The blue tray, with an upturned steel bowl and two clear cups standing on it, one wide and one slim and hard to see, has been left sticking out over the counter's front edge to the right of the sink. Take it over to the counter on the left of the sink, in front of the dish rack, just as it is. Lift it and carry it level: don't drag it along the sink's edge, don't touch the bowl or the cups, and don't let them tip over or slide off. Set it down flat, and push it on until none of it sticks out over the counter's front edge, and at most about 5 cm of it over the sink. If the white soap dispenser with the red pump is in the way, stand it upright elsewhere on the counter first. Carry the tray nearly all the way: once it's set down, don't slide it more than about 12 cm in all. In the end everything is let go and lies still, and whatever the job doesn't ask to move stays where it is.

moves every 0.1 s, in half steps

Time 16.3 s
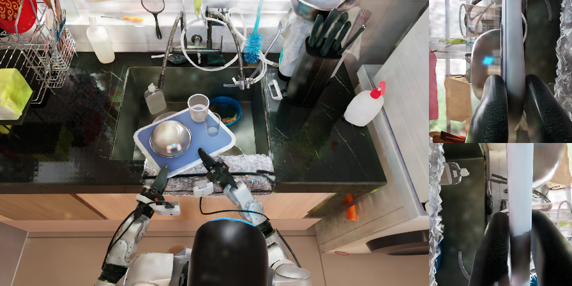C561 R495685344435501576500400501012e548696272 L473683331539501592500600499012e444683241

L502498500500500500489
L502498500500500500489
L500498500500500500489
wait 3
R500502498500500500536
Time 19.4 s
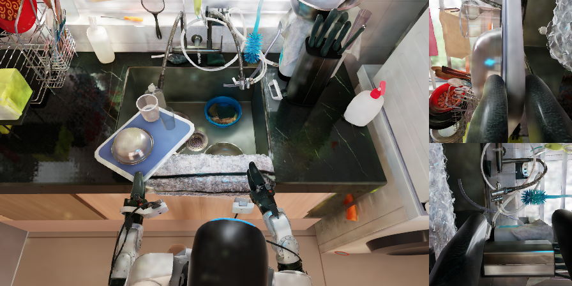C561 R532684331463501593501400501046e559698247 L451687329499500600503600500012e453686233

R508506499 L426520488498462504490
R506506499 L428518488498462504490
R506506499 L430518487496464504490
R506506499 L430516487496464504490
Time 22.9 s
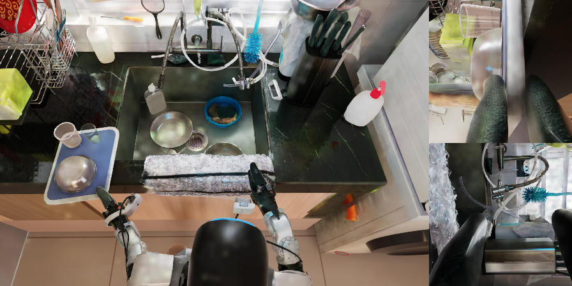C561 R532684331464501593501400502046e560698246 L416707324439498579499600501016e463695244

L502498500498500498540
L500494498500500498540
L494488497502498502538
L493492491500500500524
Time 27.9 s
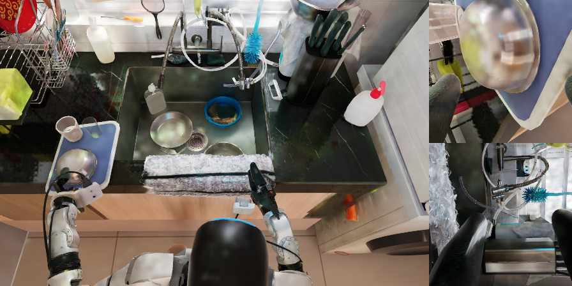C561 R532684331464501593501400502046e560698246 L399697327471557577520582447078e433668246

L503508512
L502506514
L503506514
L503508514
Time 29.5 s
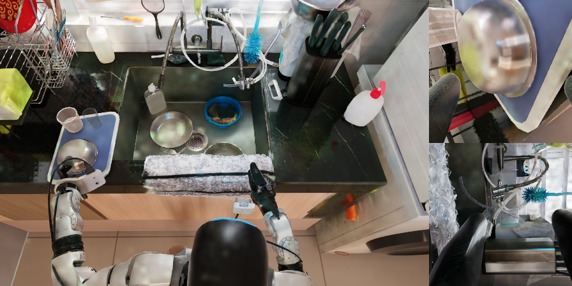C561 R532684331464501593501400502046e560698246 L398698336471558577521582446078e431669255

L504504516
L504506516
L504506516
L504506516
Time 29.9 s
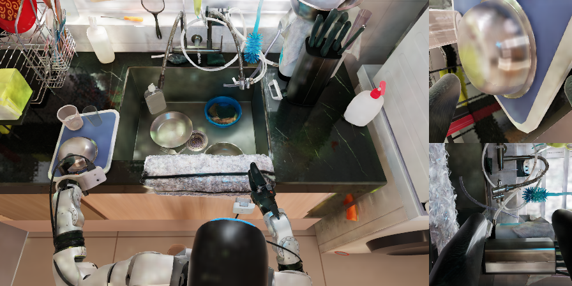C561 R532684331464501593501400502046e560698246 L399698339471558577521582446078e431669257

L504504516
L503504508
L502502504
L504502502
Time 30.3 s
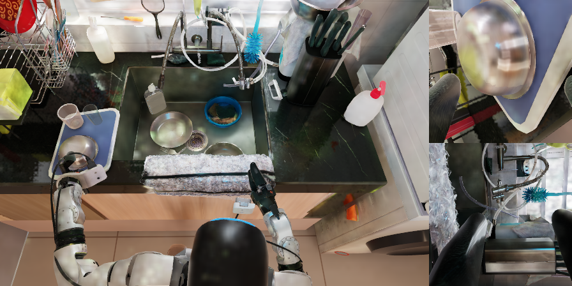C561 R532684331464501593501400502046e560698246 L399698340471558576521582446078e431669259

L504502502
L502502502
L504502502
L502502502
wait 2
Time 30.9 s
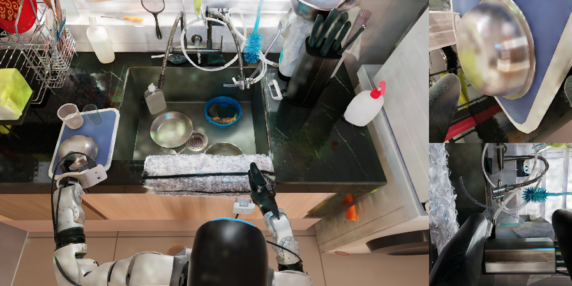C561 R532684331464501593501400502046e560698246 L399698340471558576520581445078e431669259

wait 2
L502500496
L503500492
L506494479
L507486473
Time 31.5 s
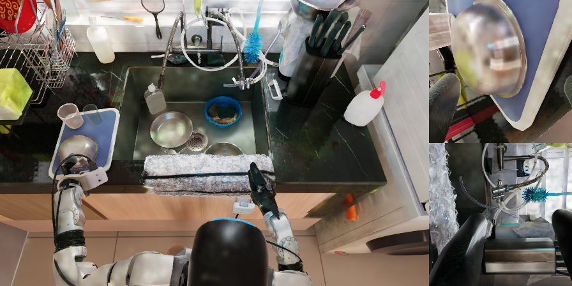C561 R532684331464501593501400502046e560698246 L400699338472560575519580443078e431669256

L512470459510500501500
L515460454516500502500
L512458460519500504500
L517438456527500507500
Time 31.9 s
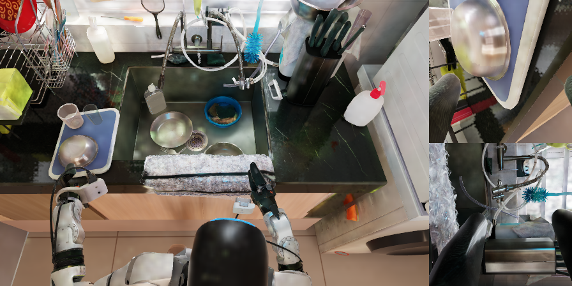C561 R532684331464501593501400502046e560698246 L402696329472556578519583448078e433669246

L520428440534500512500
L516436458527500511500
L507454487517502510500
L500474504509502505500
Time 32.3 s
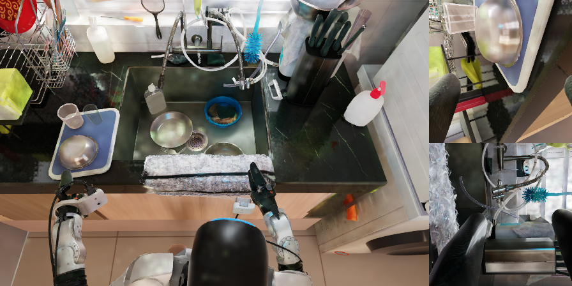C561 R532684331464501593501400502046e560698246 L405689322470545584516589458078e437670237

L498488500
L496490498
L496492498
L496494498
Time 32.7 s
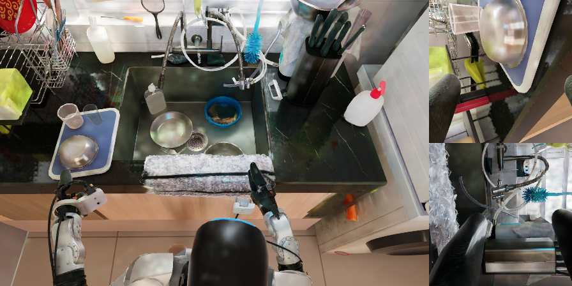C561 R532684331464501593501400502046e560698246 L404688322470544585515590459078e437670237

L498496500
hold
hold
hold
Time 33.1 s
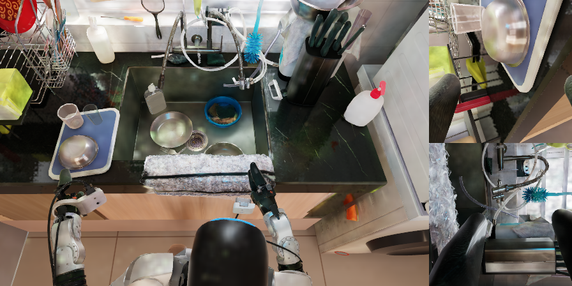C561 R532684331464501593501400502046e560698246 L404687322469543585515590459078e437670237

hold
hold
hold
hold
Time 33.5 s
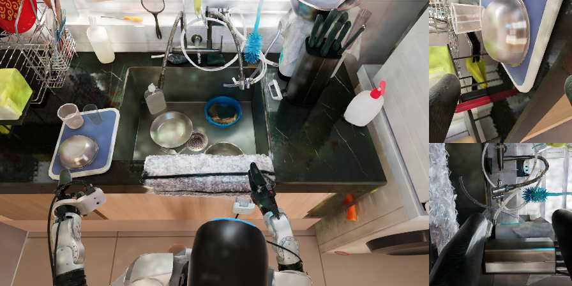C561 R532684331465501593501400502046e560698246 L404687322469543585515590459078e437670237

hold
hold
hold
hold
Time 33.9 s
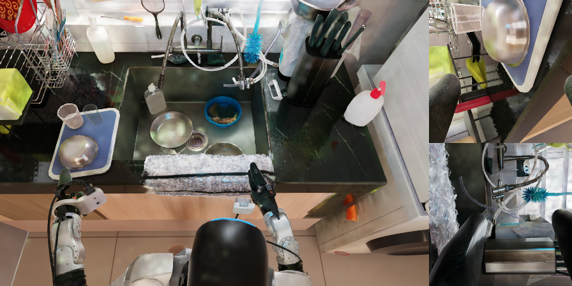C561 R532684331465501593501400502046e560698246 L404687322469543585515590459078e437670237

hold
hold
hold
hold
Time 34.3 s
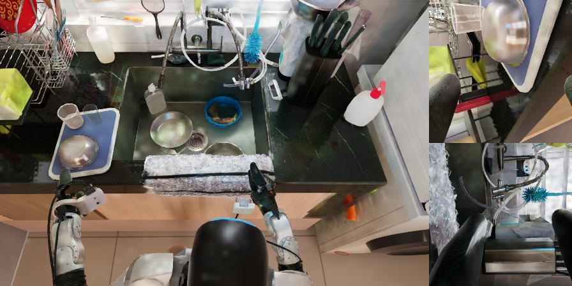C561 R532684331465501593501400502046e560698246 L404687322469543585515590459078e437670237

done
